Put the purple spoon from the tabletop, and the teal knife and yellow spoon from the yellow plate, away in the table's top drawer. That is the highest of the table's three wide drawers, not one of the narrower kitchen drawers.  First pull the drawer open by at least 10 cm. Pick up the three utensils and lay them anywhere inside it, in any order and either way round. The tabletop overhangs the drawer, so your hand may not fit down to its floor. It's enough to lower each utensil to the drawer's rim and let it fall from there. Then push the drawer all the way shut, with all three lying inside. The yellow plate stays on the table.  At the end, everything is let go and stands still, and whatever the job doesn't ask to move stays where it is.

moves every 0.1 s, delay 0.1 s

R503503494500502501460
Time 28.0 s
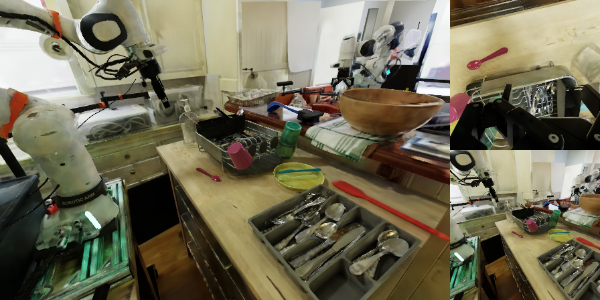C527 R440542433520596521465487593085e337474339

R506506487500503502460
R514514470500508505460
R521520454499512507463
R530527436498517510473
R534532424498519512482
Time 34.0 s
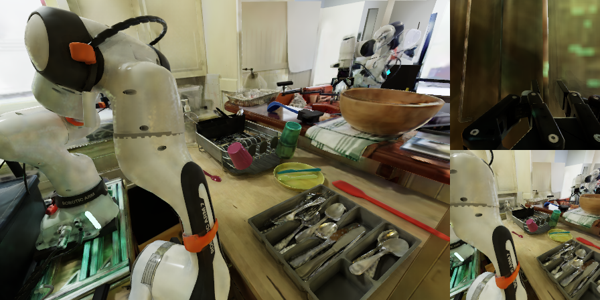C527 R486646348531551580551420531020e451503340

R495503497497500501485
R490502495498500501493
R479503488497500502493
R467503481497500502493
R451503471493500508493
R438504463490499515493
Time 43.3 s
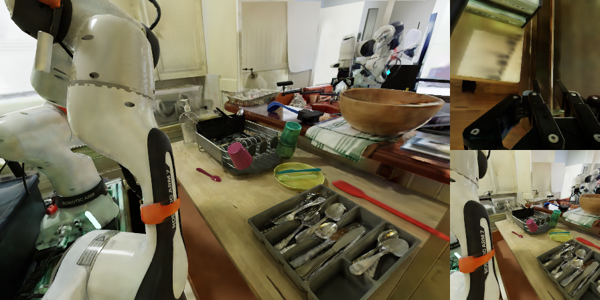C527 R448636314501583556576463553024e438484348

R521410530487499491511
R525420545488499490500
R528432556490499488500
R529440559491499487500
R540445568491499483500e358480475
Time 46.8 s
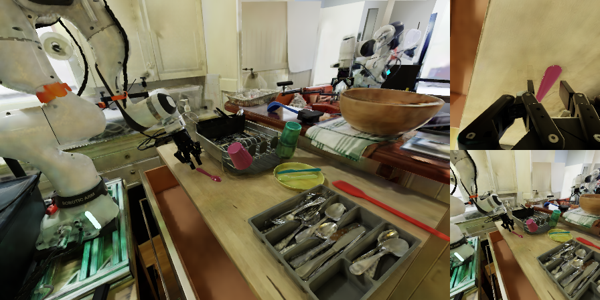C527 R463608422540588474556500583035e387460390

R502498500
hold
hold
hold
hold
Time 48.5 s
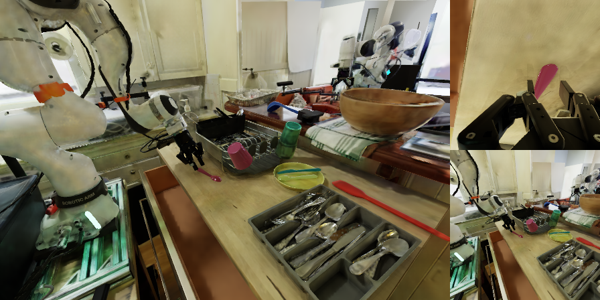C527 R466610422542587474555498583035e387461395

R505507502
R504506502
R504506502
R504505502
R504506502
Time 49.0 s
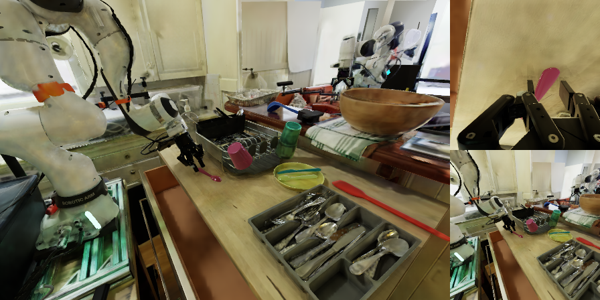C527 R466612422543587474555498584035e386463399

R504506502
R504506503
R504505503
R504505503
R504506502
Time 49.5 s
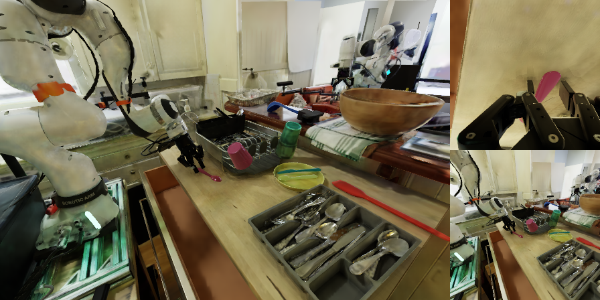C527 R466613422543586474555498584035e386464401

R503507502
R500500500500500500500
R500500500
hold
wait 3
R500500500500500500465
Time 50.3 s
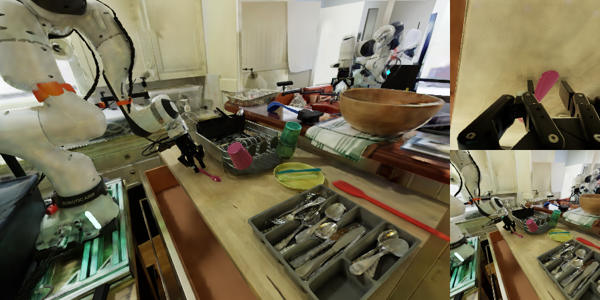C527 R467613423543586474555498584035e386464401

R500501500500500500465
R500501500500500500467
R500502500500500500477
R500502500500500500478
R500503500500500500478
R496492496
R493481493
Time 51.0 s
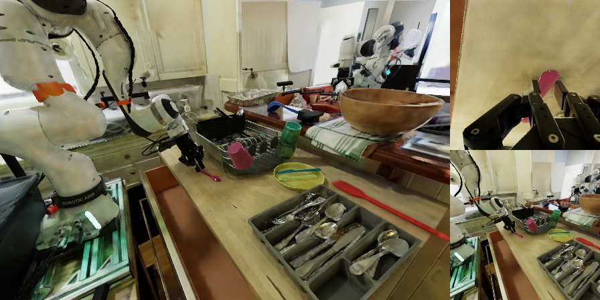C527 R467612422543586474555498584022e385463399

R485461486
R474447482
R472459485502500504490e434490459
R476465489501499503490e437495471
R484469495e444498480
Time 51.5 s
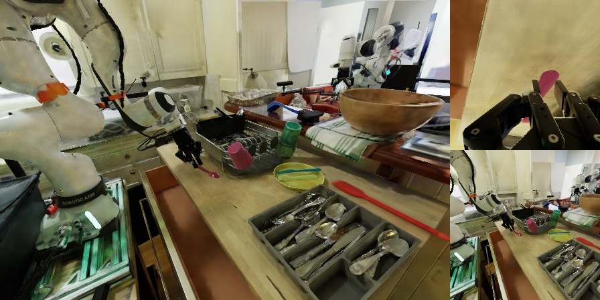C527 R465604418542586472556499583022e381460390

R491474498501497498490e454500486
R495483497500498498490
R497491495
R497496495
R497497495
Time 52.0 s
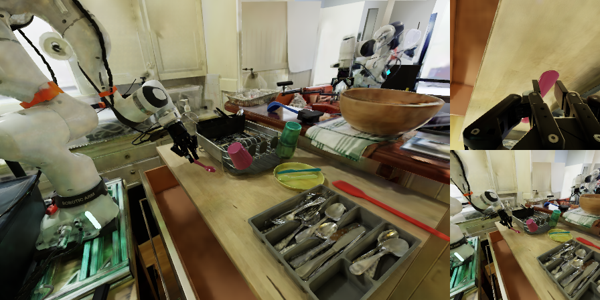C527 R463598418543586474555497583022e371459385

R497498496
R497498497
R498498498
R499498499
hold
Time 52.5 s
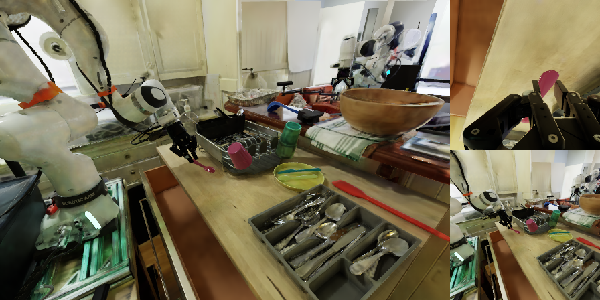C527 R462597417543587474555498584022e369459385

hold
hold
hold
hold
R501499493503501502490
R503498487505502505490
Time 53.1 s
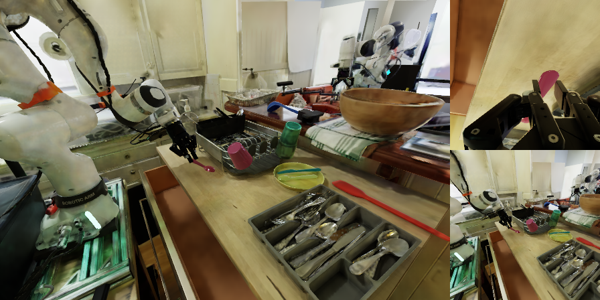C527 R462597417542587474555498583022e369459383

R505495475510503509490
R507493468514504512490
R508492462517504514490
R508491458519505514490
R508491456520505515490
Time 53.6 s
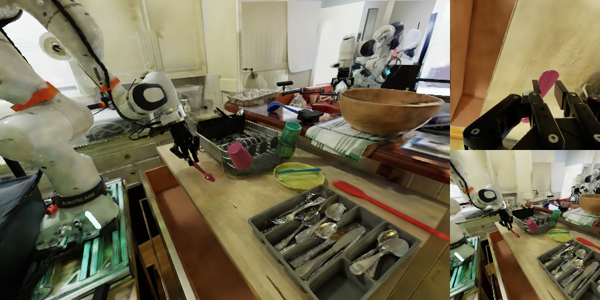C527 R465595405528595483561496579022e369457375

R507490453520506516490
R505491446521506517490
R503490441521507518490
R502491434522508513490
R502492429521509509490
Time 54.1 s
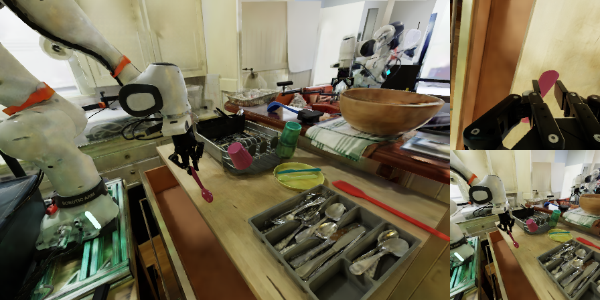C527 R467592385506599508569490571022e370457361

R498498425520510504490
R494503420519511502490
R492516424518511500490
R493528429516511500490
R497543446509508501490
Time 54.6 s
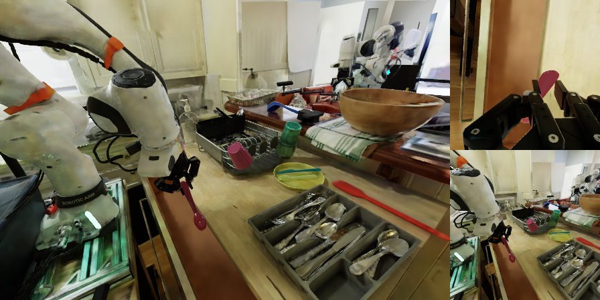C527 R465592359506593536577473557022e372458353

R501555459503505503490
R506562474498502505490
R508566480494500506490
R508570480492499506490
R507572479491499506490
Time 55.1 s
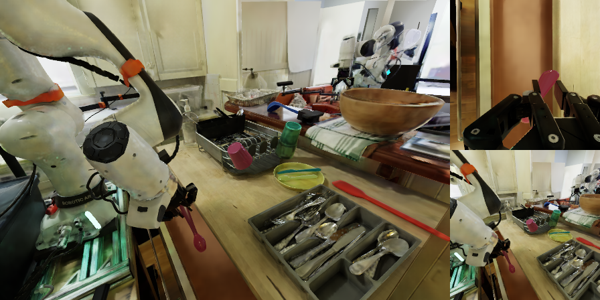C527 R466609353510588547580465548022e396459356

R506566479492499505490
R504560482493499506490
R502547484495499505490
R501536484497500504490
R501524484498501503490
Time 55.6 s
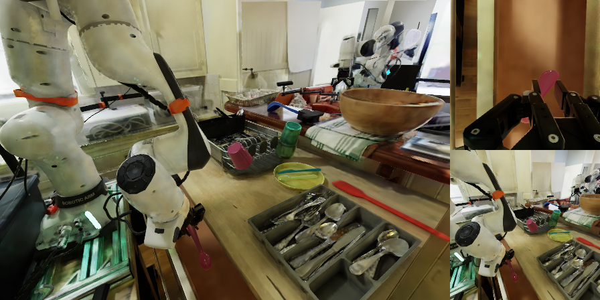C527 R467626352507591542580469552022e420466367

R500515485498502502490
R500509486499502502514
R499507488499502502510
R498506488499502502510
R497507488499502502500
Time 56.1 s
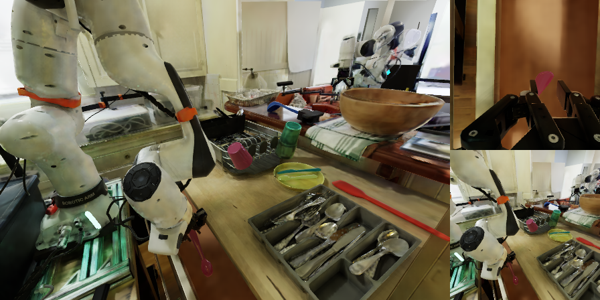C527 R468629351507591541580470553030e425469369

R497507489
R498505492
R499503496
hold
hold
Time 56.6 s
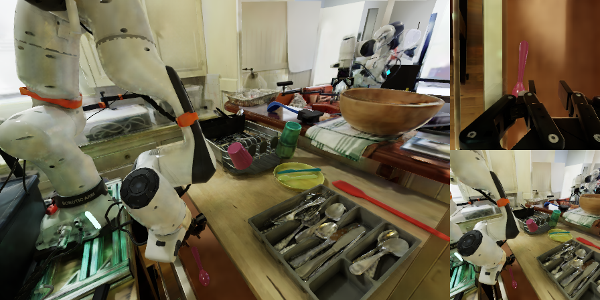C527 R468631348506591540581472551032e427470368

hold
hold
hold
hold
hold
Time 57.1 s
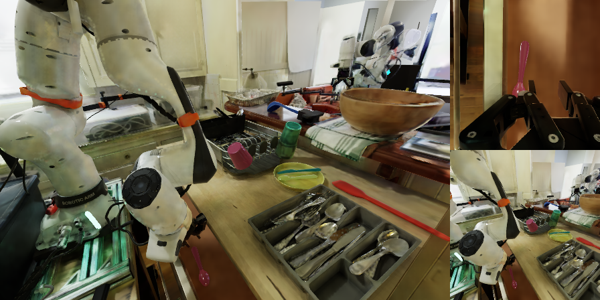C527 R468631348506591540581472552032e428470368

hold
hold
hold
hold
hold
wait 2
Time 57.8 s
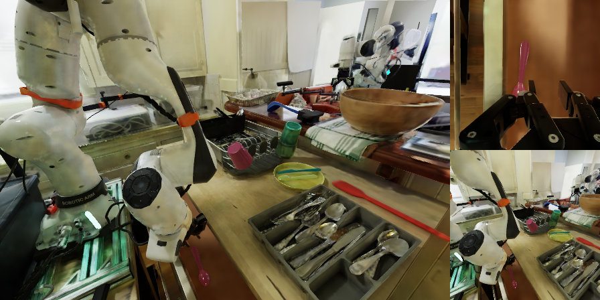C527 R468631348506591540581472552032e426469368

R498490500
R496481499
R494466498
R492453499
R495444503
R499440508500500497500
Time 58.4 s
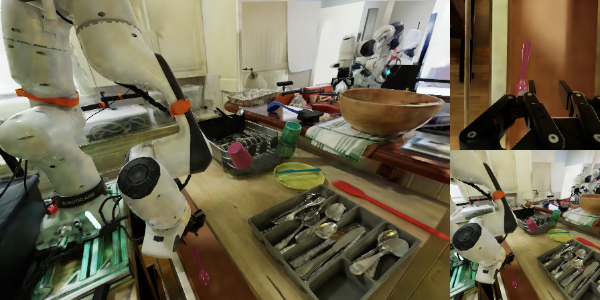C527 R467621345502592539581475553032e416464364

R505439513500499496500
R510440517500498495500
R530448526497490492500
R547457533494483490500
R562471541491478490500
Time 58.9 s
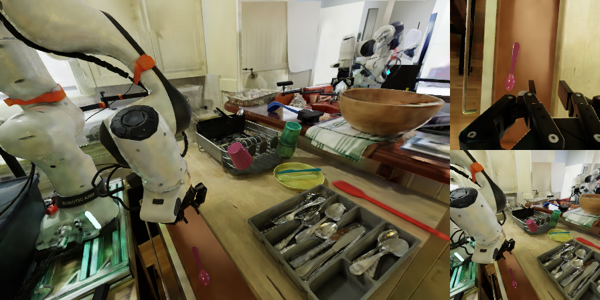C527 R474600350505593537575472560032e394457356

R573483543488475492500
R579494544486474493500
R583502541485474494500
R585509539485473494500
R586512537485472494500
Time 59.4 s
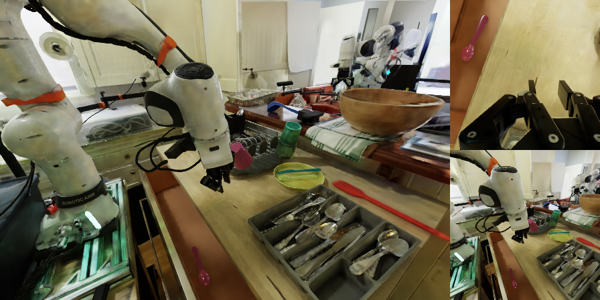C527 R500591367509596526550473582032e400459363

R587515537485472494500
R588517538485472494500
R589519540485472494500e568539549
R590521542486471494500e566544548
R590525543485471493500
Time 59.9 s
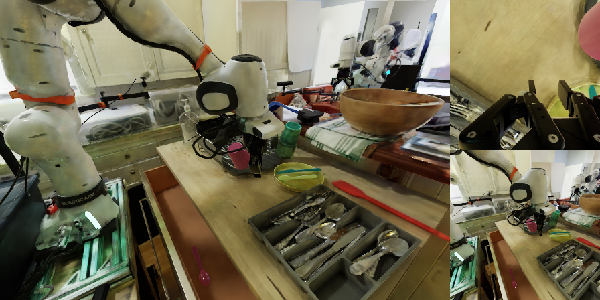C527 R529590382514598514519484597032e419467376

R589528542485471494500
R579534538489478496500
R570540535493485499500
R557543529496491502500
R547544525498494503500
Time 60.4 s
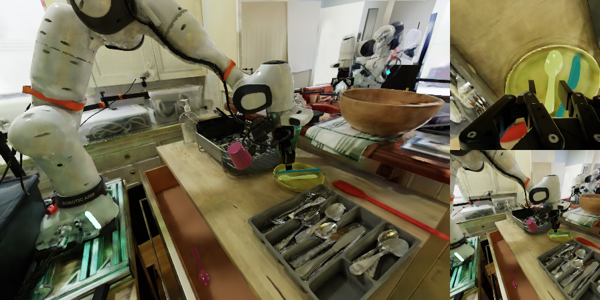C527 R555596394520598504497496600032e435480387

R536538520500496503500
R526533517501497503500
R516525515502498503500
R509520514502498503500
R504516513503498504500
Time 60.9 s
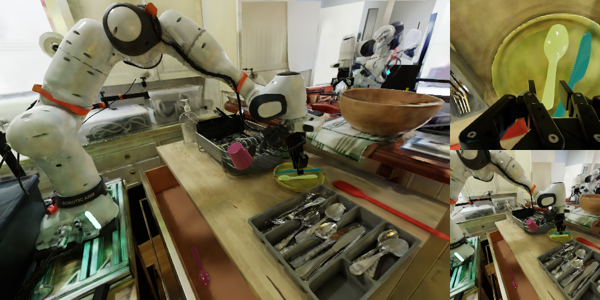C527 R565602396520598502495499600032e443490391

R501515513503498504500
R500515512503499504500
R499516512503499503500
R500516510502499502500
R501512506
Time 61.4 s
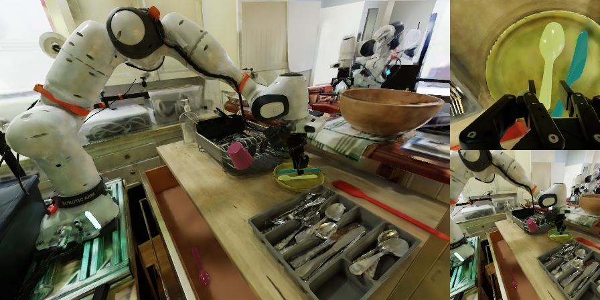C527 R565605399518598504495497600032e444492391

R501506503
hold
R500497499
R499496499
R498497499
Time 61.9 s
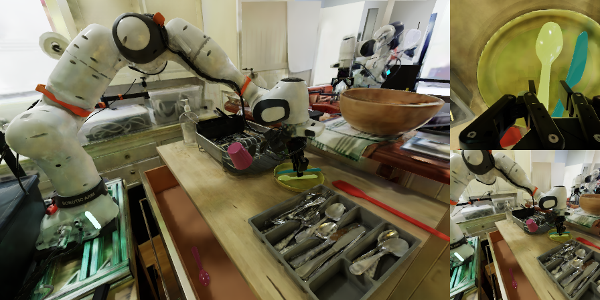C527 R566607400518598504494497600032e446494392

R497498500
R497498500
R497498500
R497498500
R497498500
R497499500
R497499500
R497500500
R497500500
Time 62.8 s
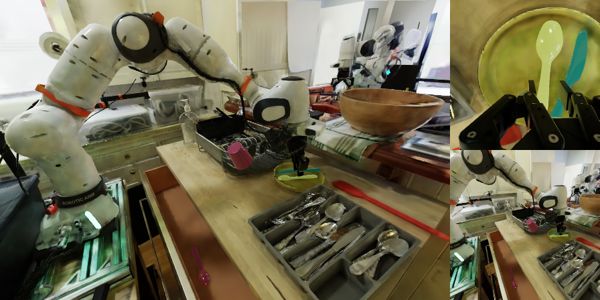C527 R565606400518598505494497600032e445494391

R498500500
hold
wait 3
R501503501
R503506501
R504507501
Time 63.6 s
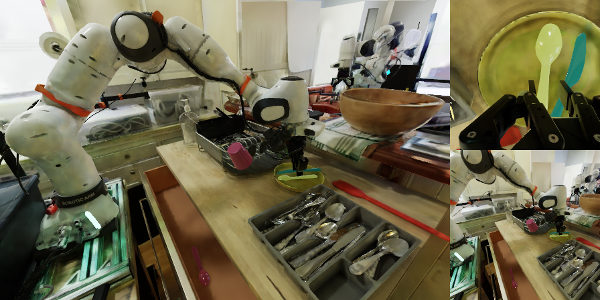C527 R565606400517598505494496600032e445494391

R505509501
R507512500
R508513500500499500500
R509515500
R511515500
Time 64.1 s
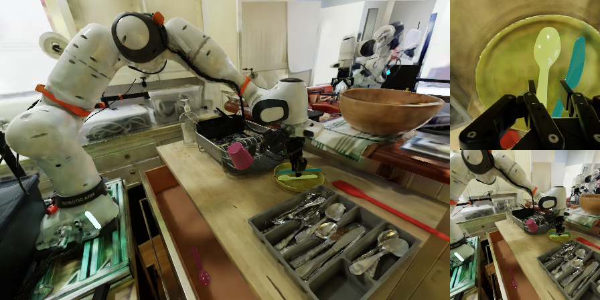C527 R564608400516599505493496600032e445494392

R512513499
R513512499
R514511499
R514511499
R514512499
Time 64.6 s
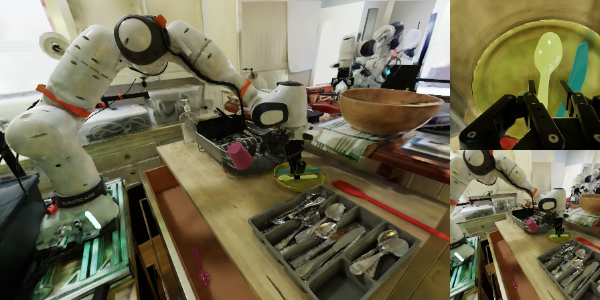C527 R563611401515599505493496600032e446495392

R515512499
R515513499
R516513499
R515513499500501497500
R515513499500501497500
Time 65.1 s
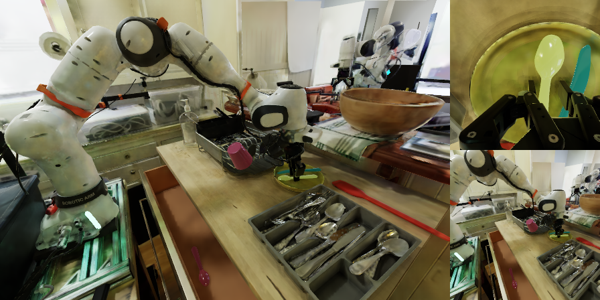C527 R563613400515599505493496600032e447496392

R515513499500501497500
R515515499
R514518499
R514521499
R514524499
R500500500500500500500
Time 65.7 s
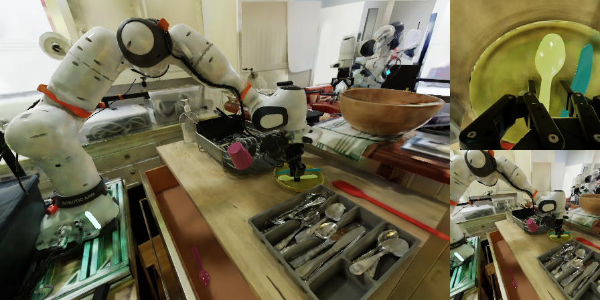C527 R563613401515599505493497600032e447497392

hold
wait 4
R500501500500500500468
R500501500500500500468
R500502500500500500470
R500503500500500500480
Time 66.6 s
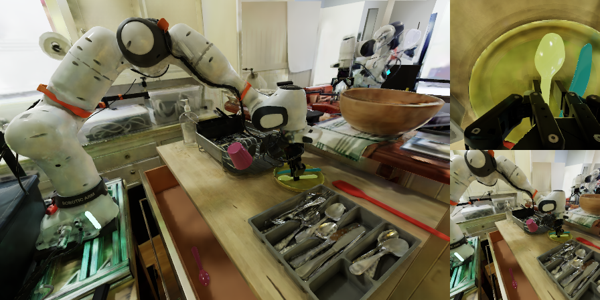C527 R563613401515599505493496600017e447496392

R500503500500500500486
R500503500500500500486
R500491499500500500486
R499479498
R494459485
R489442471
R488450472
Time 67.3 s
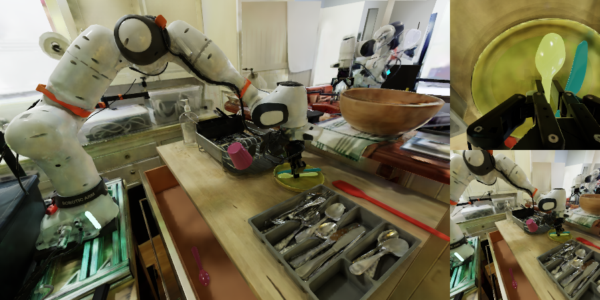C527 R563606399516599505493496600014e445493391

R489465479
R491483490
R495496495
R498500496
R500500496
